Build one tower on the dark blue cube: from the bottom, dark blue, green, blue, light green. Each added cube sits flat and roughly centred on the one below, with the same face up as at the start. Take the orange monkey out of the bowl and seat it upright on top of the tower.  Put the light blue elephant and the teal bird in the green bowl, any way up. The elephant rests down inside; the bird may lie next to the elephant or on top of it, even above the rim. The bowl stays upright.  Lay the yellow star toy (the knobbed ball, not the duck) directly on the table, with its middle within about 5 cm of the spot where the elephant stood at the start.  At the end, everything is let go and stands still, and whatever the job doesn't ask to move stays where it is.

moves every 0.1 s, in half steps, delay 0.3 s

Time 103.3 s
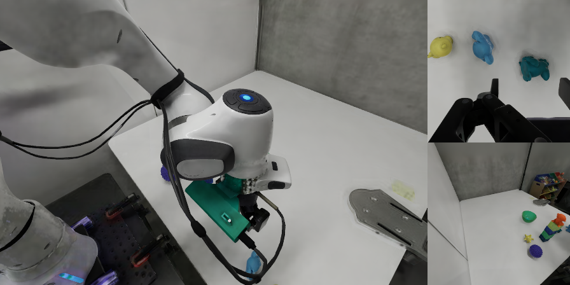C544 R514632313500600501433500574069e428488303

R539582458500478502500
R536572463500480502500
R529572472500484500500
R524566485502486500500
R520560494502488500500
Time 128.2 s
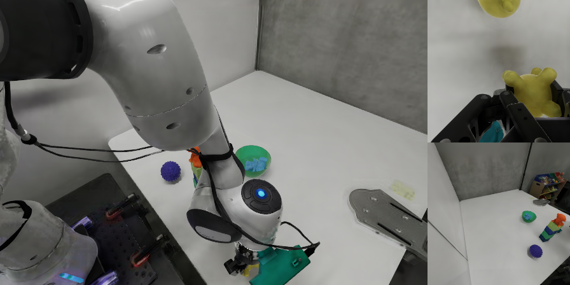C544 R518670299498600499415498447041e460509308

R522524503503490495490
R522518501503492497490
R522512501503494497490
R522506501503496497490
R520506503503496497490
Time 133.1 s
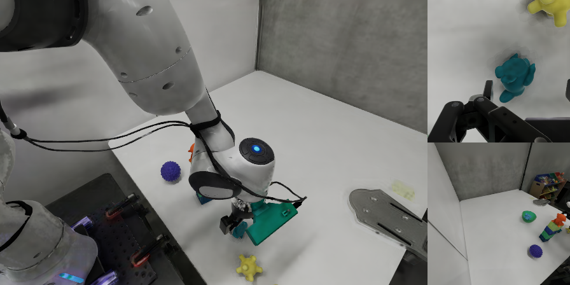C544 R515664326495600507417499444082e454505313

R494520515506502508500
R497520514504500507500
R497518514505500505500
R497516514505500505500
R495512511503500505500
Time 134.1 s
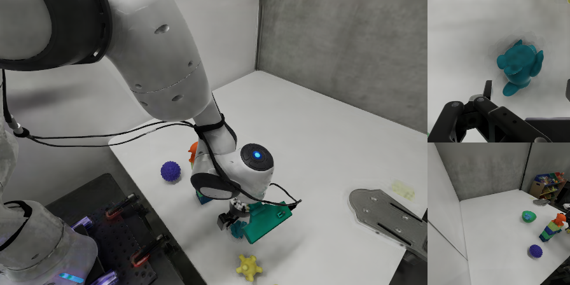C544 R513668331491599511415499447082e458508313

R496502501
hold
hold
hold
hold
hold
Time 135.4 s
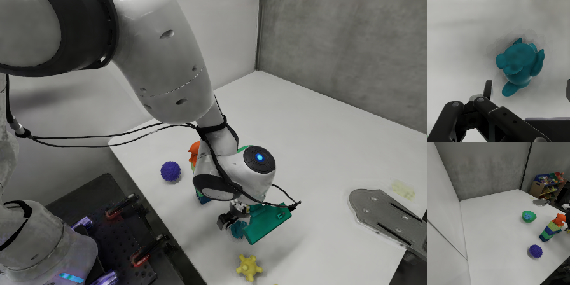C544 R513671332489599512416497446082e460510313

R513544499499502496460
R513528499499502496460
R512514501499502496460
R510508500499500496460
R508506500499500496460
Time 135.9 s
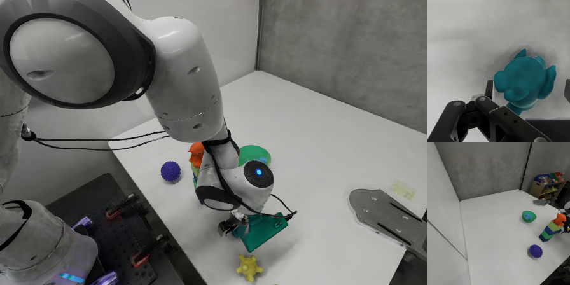C544 R512681332488598512415496447079e466518313

R507506498499500496460
R503490497499500496460
R499472496499500496460
R502438507499502496460
R504406519498504493490
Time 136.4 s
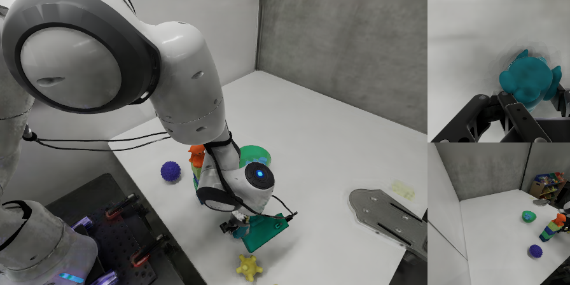C544 R513683332487598512415496447043e467519313

R509388558495506495490
R509380591493508496490
R506398602491508496490
R507420598491508496490
R512440587490508498490
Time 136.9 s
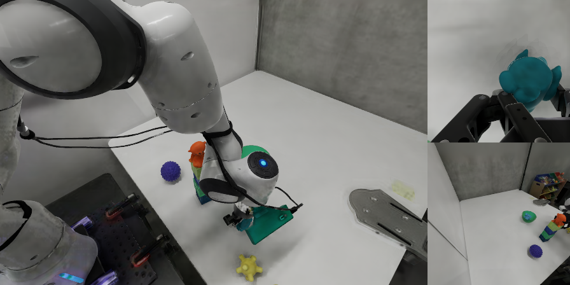C544 R517674337490599514414498448043e463515314

R512462554490508498490
R518470552490508498490
R521472557490508498490
R524470570490508498490
R522476561492506498490
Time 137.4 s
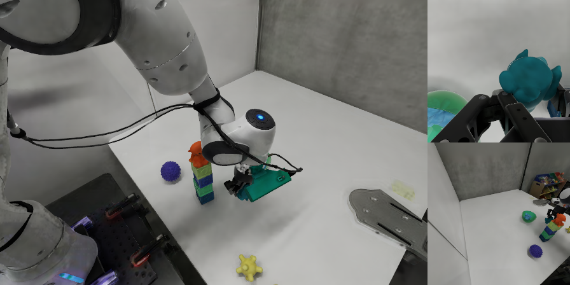C544 R518662357492599512413499451043e454509322

R523482567491508496490
R526488570489510495490
R529490577487512495490
R525494566489510495490
R529496569487512495490
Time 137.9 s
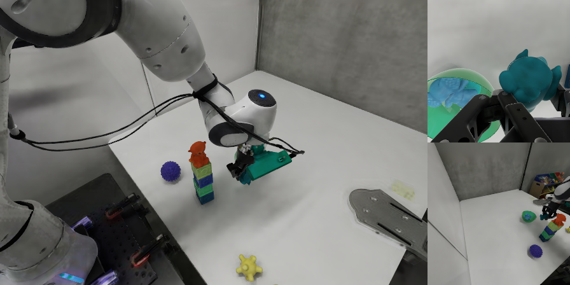C544 R521656369492599511411498454043e452509327

R532498572487514493490
R535498576485516492490
R531500567487514493490
R527508560487514493490
R526514547487512493490
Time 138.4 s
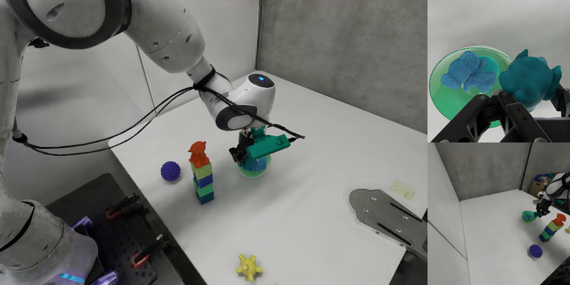C544 R525654383494599509408498460043e451513333

R526518539487512493490
R523516534487510493490
R522514528489508493490
R519510523489506493490
R518508521489506493490
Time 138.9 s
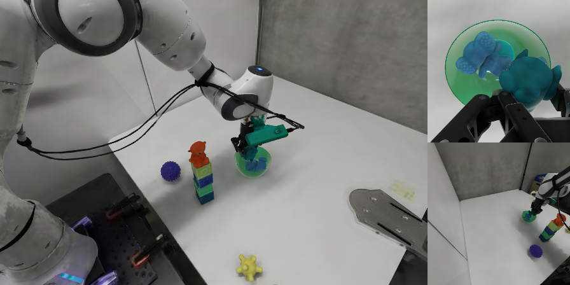C544 R528655394496600506406498466043e451518340

R516508518489506493490
R514506518490506491490
R514506518492506492490
R512504511491506494490
R509502506491504494490
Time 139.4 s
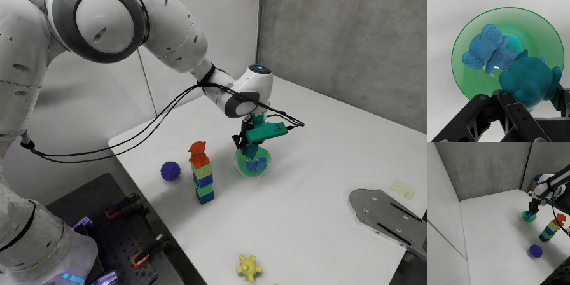C544 R529657398496600504405498468043e452522343

R510502500491504494490
R508500500493502494490
R507500498493502494490
R506500499493502494490
R504500499493502494490
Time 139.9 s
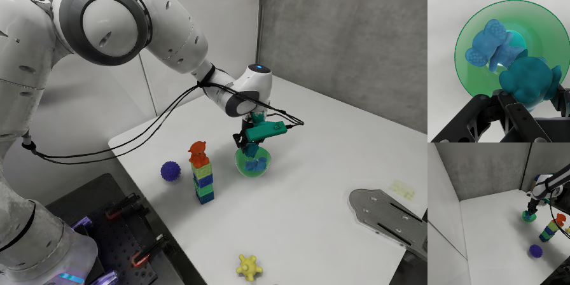C544 R530658401497600503405498470043e452524344

hold
hold
hold
hold
hold
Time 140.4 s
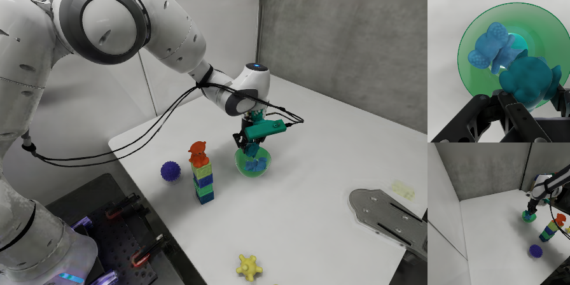C544 R531658401500600500404500471043e451524346

hold
hold
hold
R504528499
R511556497
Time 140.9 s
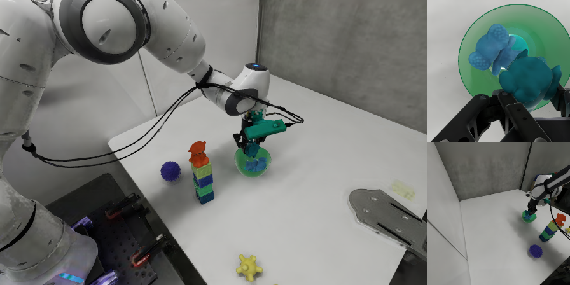C544 R531658400500600499404500471043e451524346

R513578497
R514590501
R513582507
R511568513506498499490
R509544514506500499490
R509526514506500499490
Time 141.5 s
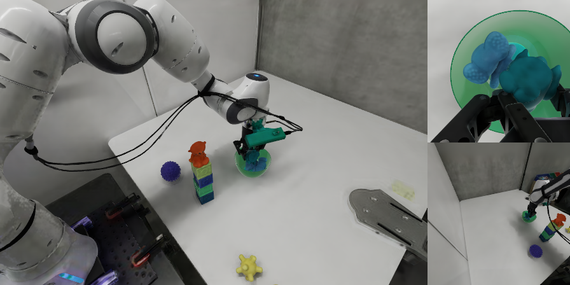C544 R531667398499600497404499471043e453530348

R509512513506500499517
R505508512506500499517
R504506509506500499517
R502504509506500499511
R497476505506500499500
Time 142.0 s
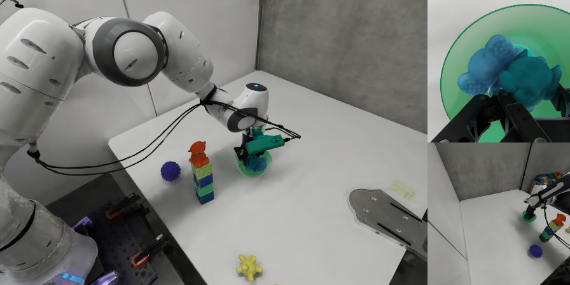C544 R532674399500600497404499471043e455536349

R492448500506500499500
R490414498
R489384495
R482362489503500503526
R475350484501500504526
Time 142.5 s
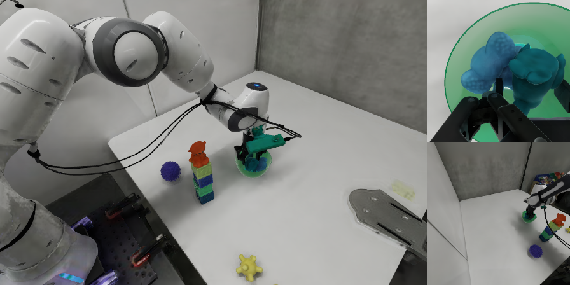C544 R533673400501600498404500471061e455535348

R470358478499500504525
R469370476499500504515
R469412474499500504506
R469450474
R471480475
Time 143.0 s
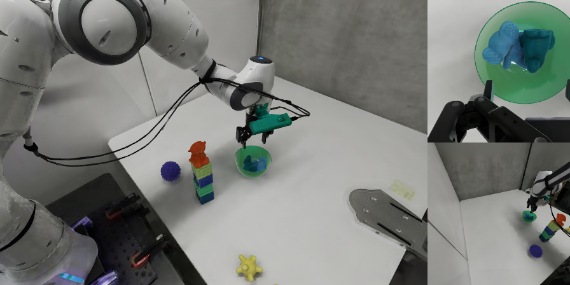C544 R535650402502600501404502471085e452523344

R475496475
R478498478
R479494483
R485490486
R488488491
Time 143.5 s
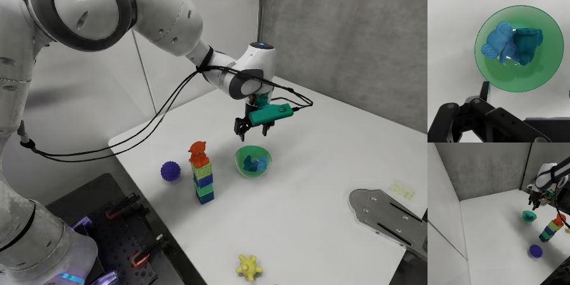C544 R534642401501600501404501471087e449517341

R493490496
R496496499
hold
R501504502
R503506505
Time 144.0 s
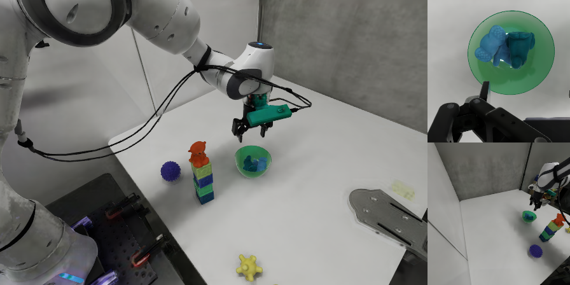C544 R531641399500600500404500471087e448515340

R503504505
R503504505
R503504505
R505504505
R505504505
R505504503
R505504503
R505504503
R503504503
R503502503
R503502503
R503500503
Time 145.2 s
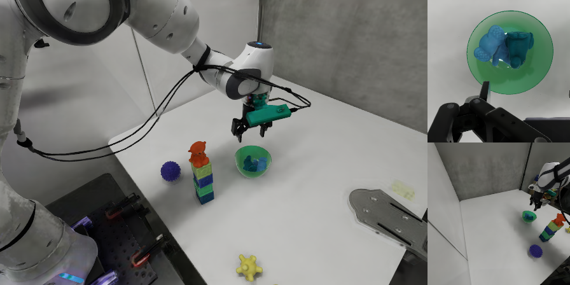C544 R531642399500600500404500471087e448515340

R503500503
R503498503
hold
hold
hold
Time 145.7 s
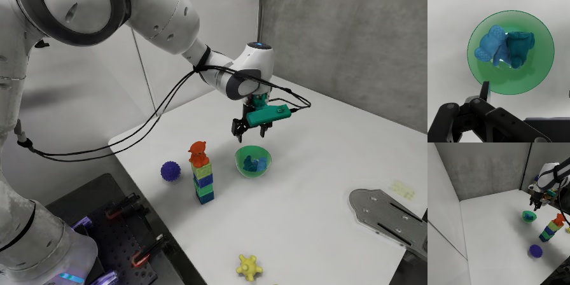C544 R531642399500600500404500471087e448515340

hold
hold
hold
hold
hold
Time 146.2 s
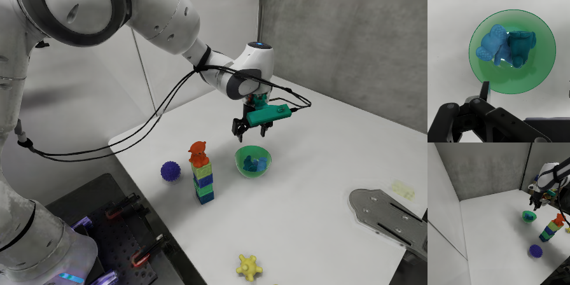C544 R532642399500600500404500471087e448515340

hold
hold
hold
hold
hold
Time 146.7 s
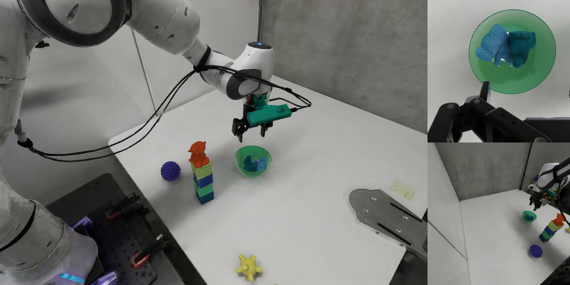C544 R532642399500600500404500471087e448515340

hold
hold
hold
hold
hold
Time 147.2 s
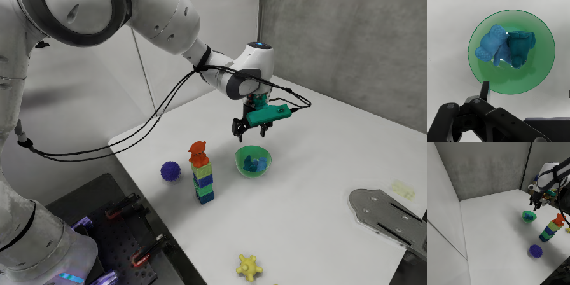C544 R531642399500600500404500471087e448515340

done
